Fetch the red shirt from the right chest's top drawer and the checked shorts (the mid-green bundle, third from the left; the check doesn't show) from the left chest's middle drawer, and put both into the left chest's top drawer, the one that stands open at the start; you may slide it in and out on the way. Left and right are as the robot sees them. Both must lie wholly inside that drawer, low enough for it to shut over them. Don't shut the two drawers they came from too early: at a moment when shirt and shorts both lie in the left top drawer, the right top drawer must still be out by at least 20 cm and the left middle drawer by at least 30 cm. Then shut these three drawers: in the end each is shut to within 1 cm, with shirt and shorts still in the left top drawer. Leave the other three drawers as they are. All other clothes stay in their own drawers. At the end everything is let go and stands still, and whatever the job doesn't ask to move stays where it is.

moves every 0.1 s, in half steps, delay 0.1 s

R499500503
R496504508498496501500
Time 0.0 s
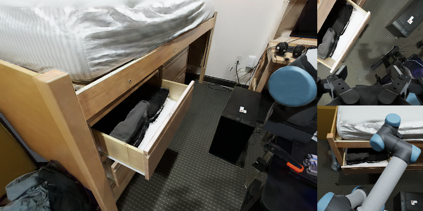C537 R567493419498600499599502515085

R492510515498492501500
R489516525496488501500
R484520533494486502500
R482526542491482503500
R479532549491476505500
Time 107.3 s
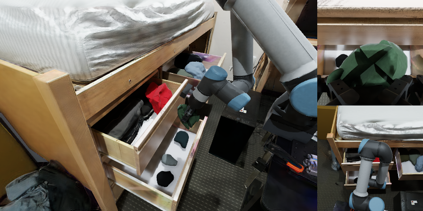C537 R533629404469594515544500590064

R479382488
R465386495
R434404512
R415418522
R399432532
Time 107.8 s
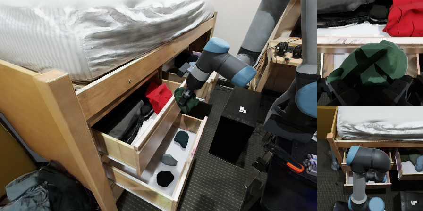C537 R525607403469594515544500590064

R400432534501500502490
R400432534
R400432534501500504490
R399434532
R399434532501500504490
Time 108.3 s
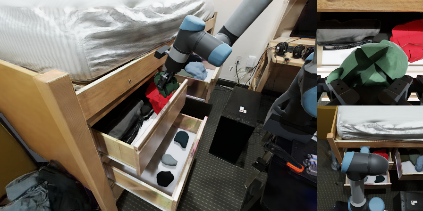C537 R499590411467593516544500590064

R436458522
R473484509
R502506499
R500506500
R500506500
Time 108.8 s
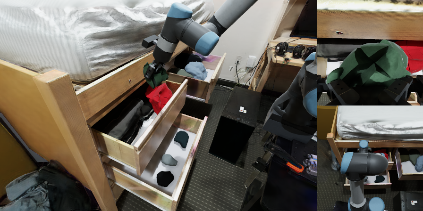C537 R491584414466593516544500590064

R500504500
hold
hold
R497522503
R484572510
R475638515499500496490
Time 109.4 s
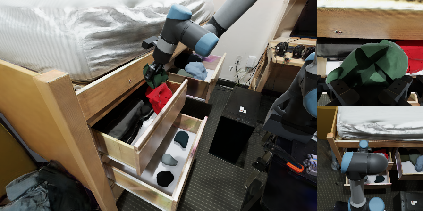C537 R491587414466593516544500590064

R475690515
R487708506498500494490
R501690497
R506630494
R505562496
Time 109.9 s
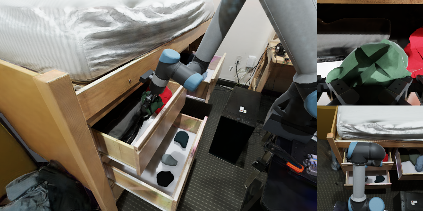C537 R488629416469594515544500590063

R502516499
hold
hold
hold
hold
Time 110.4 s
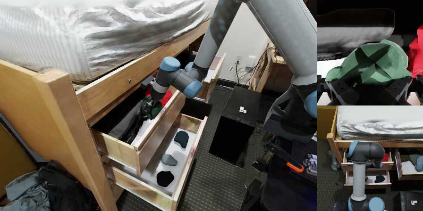C537 R488631415469594515544500590063

hold
hold
hold
R500512500499500498490
R500524500
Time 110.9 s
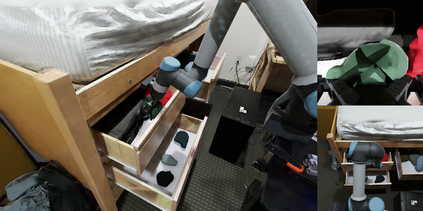C537 R488631416469594515544500590060

R500528500499500496460
R500528500499500496460
R500528500496500495460
R499528498496500495460
R501528497493500485490
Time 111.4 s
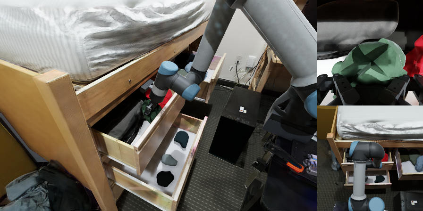C537 R488637416472595514544500590058

R501530497490500478490
R502528499488500477490
R501528497490500482490
R501530497493500485490
R501534497493500485490
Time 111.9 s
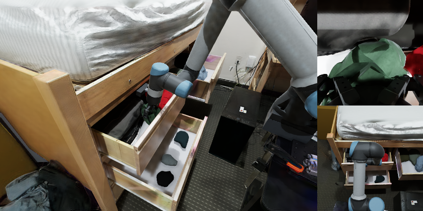C537 R489643416485599507544500590058

R501526497494500489490
R501526497496500495490
R501528497
R499534498
R500530500
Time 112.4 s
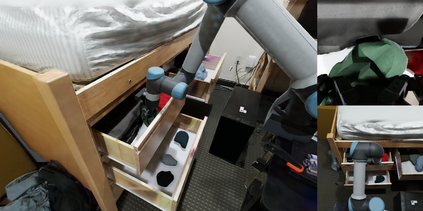C537 R489650415491599504544500590058

R500520500
R500516500500500500460
R499518498500500500460
R499522498500500500460
R499514498500500500460
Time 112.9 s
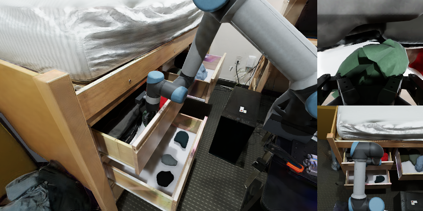C537 R489655415491599504544500590055

R500512500
R500512500
R500510500500500500530
R497504499500500500530
R497500499500500500530
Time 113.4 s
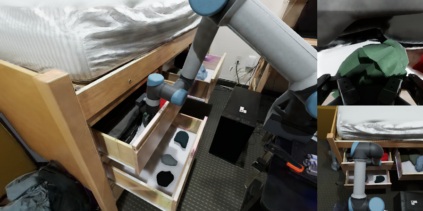C537 R489657415491599504544500590062

R500500500500500500524
R502500499500500500512
hold
hold
hold
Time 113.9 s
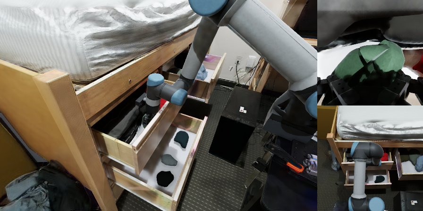C537 R489657415491599504544500590085

hold
hold
hold
hold
hold
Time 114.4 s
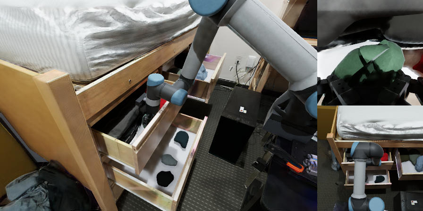C537 R489657415491599504544500590085

R500482500
R500466500
R498460501
R498468501
R496482501
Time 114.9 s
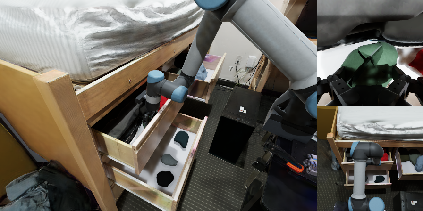C537 R489652415491599504544500590085

R498490501
R496494501
R498494501
R496494501
R496494501
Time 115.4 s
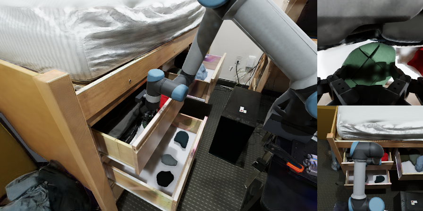C537 R489651415491600504544500590085

R496496501
hold
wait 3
R498466501506500511500
R496430501511500521500
R498424501512500523500
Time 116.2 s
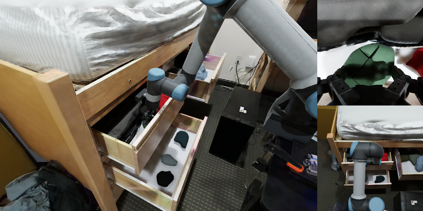C537 R489646415485599507544500590085

R499442503508500518500
R501460502507500515500
R501458502507500515500
R501460502506500513500
R501458502505500509500
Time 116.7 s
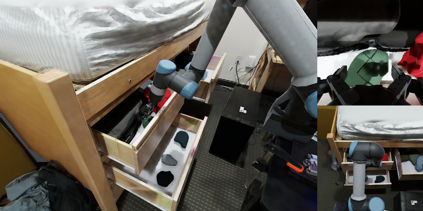C537 R488635415473595513544500590085

R508434499504500507500
R515408495504500507500
R532394494503500508500
R544398494502500506500
R568414496
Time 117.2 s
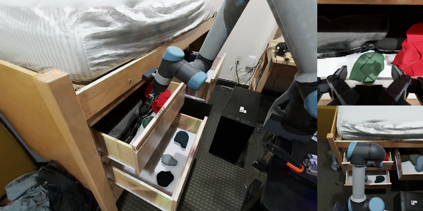C537 R491617414467593516545500590085

R582424498
R592432499
R592430499
R592432497
R590432499
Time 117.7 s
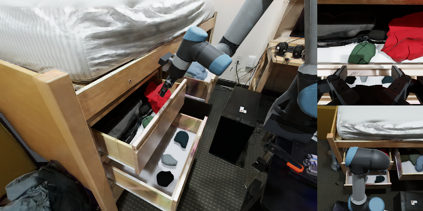C537 R511598413467593517545500590085

R590434497
R592432499
R561458499
R527482499
R502504499
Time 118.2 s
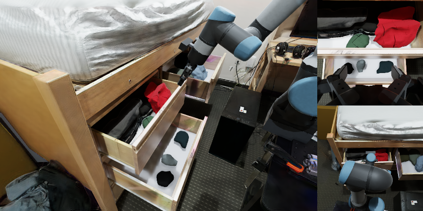C537 R527586413466593517545500590085

R502504499
R502504499
R502504499
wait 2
R501512508
R500536532
R503572560499500496500
R512608585498500494500
R524634595497500492500
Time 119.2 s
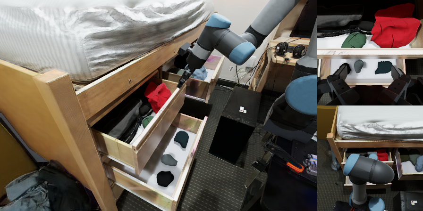C537 R527594420468593516544500590085

R538650595498500494500
R547652583496500495500
R552640567
R548614547497500497500
R534574526
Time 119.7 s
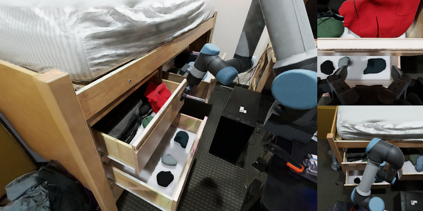C537 R538628439472595514544500590085

R515534512
R503510503
hold
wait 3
R487500506501500504500
R477500512505500509500
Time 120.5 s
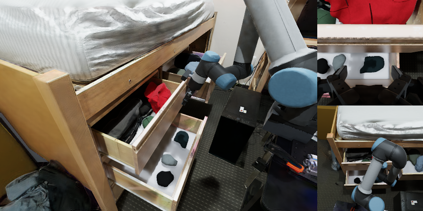C537 R539633440472595514544500590085

R469500515506500513500
R469502515506500513500
R472502511506500511500
R476502510505500509500
R479502507503500509500
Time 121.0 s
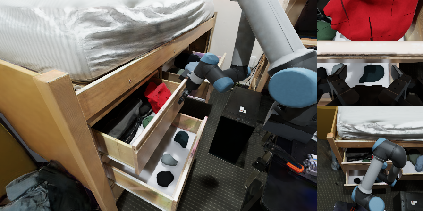C537 R533633444464592518544500590085

R476500510504500511500
R471502514506500513500
R467500515506500513500
R467500515506500513500
R469500515506500513500
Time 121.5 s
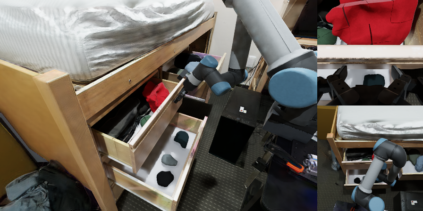C537 R527633447455587522544500590085

R469502515506500513500
R469502515506500513500
R468500513506500513500
R468500513506500513500
R468500513506500513500
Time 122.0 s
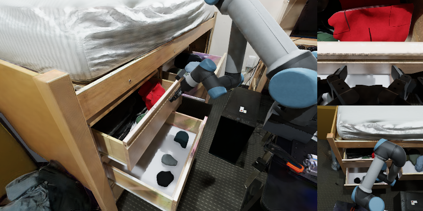C537 R520633450447581526545500590085

R467500513506500513500
R468500513506500513500
R468500513504500513500
R468502513504500513500
R467502513506500513500
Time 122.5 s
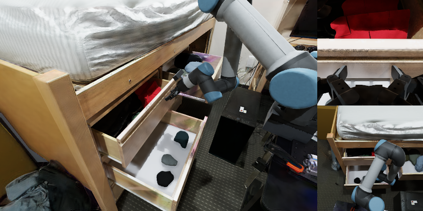C537 R514633454440574530545500589085

R468502513506500513500
R468500513506500513500
R468500513506500513500
R468500513506500513500
R468500513506500513500
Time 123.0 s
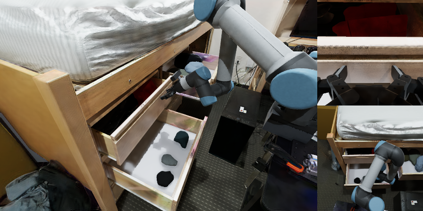C537 R507633457433567534545500589085

R468502513504500513500
R468502513506500513500
R468502513506498513500
R468500511506498513500
R468500511504500511500
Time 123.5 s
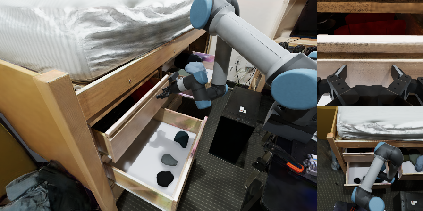C537 R500633461426557537544500590085

R470500510503500509500
R470500512503500508500
R468502513504500507500
R468502513503500508500
R468502513504500507500
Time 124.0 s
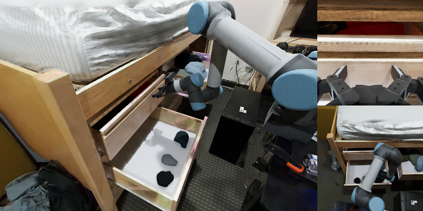C537 R493633464423551538545500590085

R470500512503500508500
R470500512503500508500
R472502511
R474502511
R477502508
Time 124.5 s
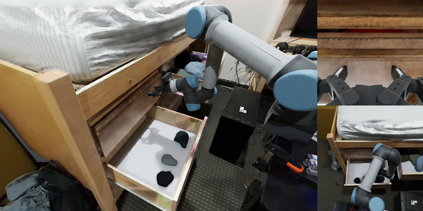C537 R487633467421547539544500590085

R479502507
R482502504
R486502503
R515486495
R542470488
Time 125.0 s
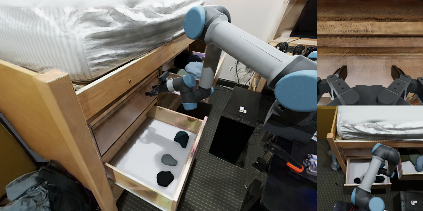C537 R484633468421547539544500590085

R562456483
R561452486
R538466494
R515480499
R497492503
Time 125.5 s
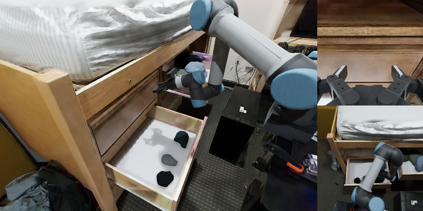C537 R495626465421547539544501590085

R499494503
R498496501
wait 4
R511506507501502496500
R541522522501504489500
R587544540501510477500
R635566552497512465500
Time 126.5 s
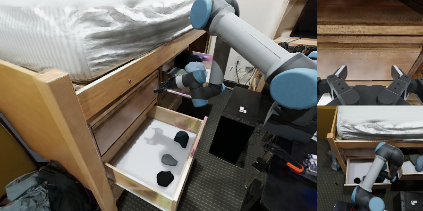C537 R501629469425551541546497589085

R675584551494514456500
R707590538490512451500
R725592515485512448500
R734588487478508448500
R726578458471504451500
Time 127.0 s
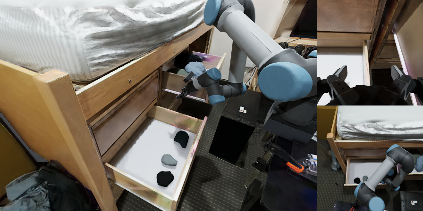C537 R541646475450576542551487585085

R711564431468498456500
R683550411465496465500
R652536405468494473500
R617522408471494482500
R582512424477494487500
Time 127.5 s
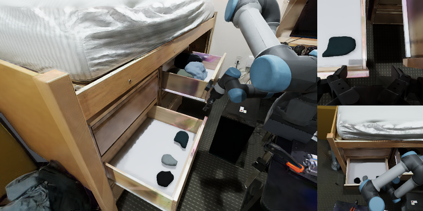C537 R583658459475595520547494588085

R548506448484496495500
R521502474491498497500
R506500492
hold
hold
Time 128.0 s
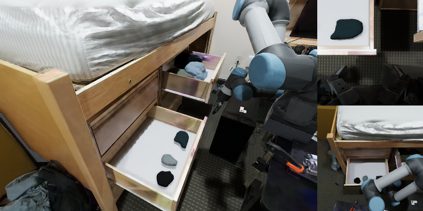C537 R592659451479597510544500590085

hold
R512476536502500506500
R524450576505500509500
R534428609508500512500
R535428611508500512500
R535428611506500513500
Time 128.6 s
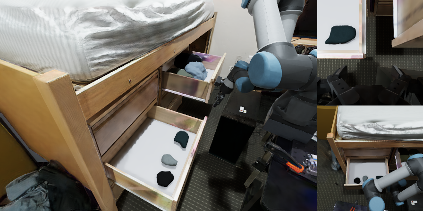C537 R596649466472595514544500590085

R535428611506500513500
R534426609506500513500
R535426611506500513500
R511452577505500509500
R489480544
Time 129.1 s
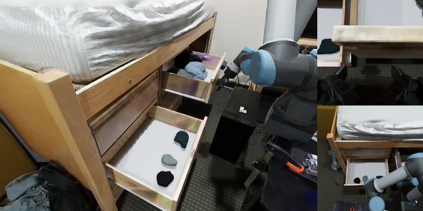C537 R603633490464591518544500590085

R475500513
R479502511
R482504508
R478504510501500504500
R472504511503500508500
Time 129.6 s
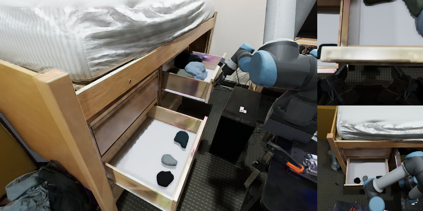C537 R599633492463591518544500590085

R468504513503500509500
R467504515503500509500
R467504515503500508500
R467504513503500508500
R467504513504500507500
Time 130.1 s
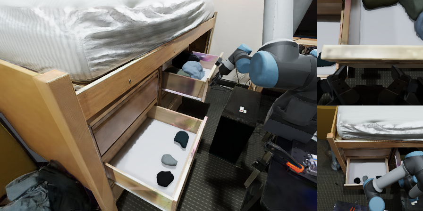C537 R592633496458588521545500589085

R476504510504500505500
R476504510502500506500
R474504511503500508500
R467506513503500509500
R467506513503498509500
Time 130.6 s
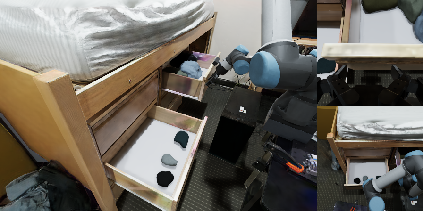C537 R586633499453585524545500589085

R466506511503498508500
R466504511503500508500
R466504511503500508500
R475504508502500506500
R475506508502500506500
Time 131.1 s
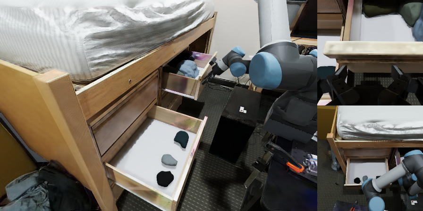C537 R580633502449582526545500590085

R474506511503500508500
R467506513503500509500
R467504513503498508500
R466506511503500508500
R468506511503500508500
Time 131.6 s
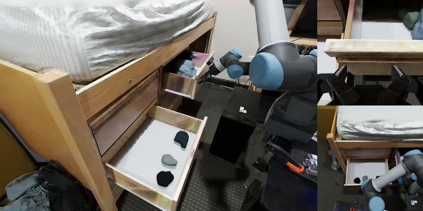C537 R574633505445578528544500590085

R468506511503500509500
R475504508502500506500
R475504508502500506500
R473506509502500506500
R468506513503500508500
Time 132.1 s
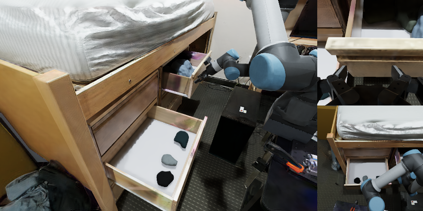C537 R569633508441575530545500589085

R466506511503498508500
R466506511503500508500
R466506511503500509500
R468506513503500509500
R475506508502498506500
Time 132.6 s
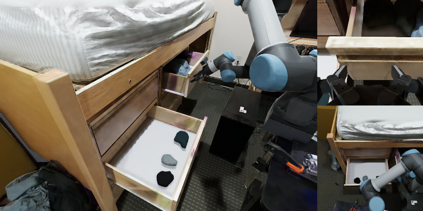C537 R562633511437571532545500589085

R475506508502498506500
R473506507502500506500
R468506511503500508500
R468506511503500508500
R468506511503500508500
